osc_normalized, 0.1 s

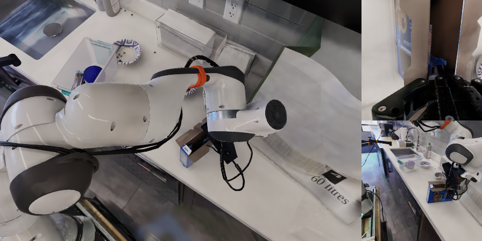R 578 -146 133, 7 43 -90, 16 89 43, 6. Camera 201 -308 949, 35 29 -89, 66 -75 1

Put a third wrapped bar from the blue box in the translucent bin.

[0.000, 0.000, 0.000, -0.008, -0.001, -0.002, 0.85]
